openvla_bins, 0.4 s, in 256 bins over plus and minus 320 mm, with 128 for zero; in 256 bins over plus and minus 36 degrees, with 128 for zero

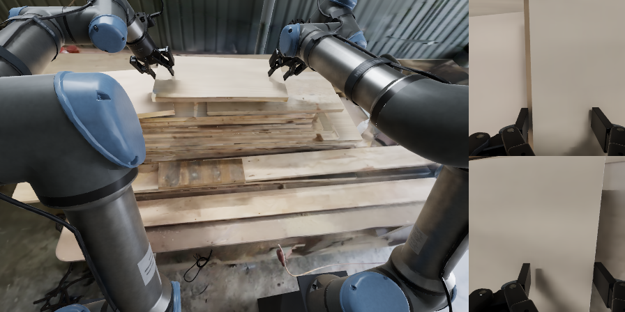R 163 -306 851, -43 39 81, 90 11 42, 62. L -255 -293 806, 23 38 90, 97 -16 -18, 62. Camera 849, 9 -56 -82

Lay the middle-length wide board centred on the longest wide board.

137 127 130 128 128 128 179 137 128 129 128 128 128 179
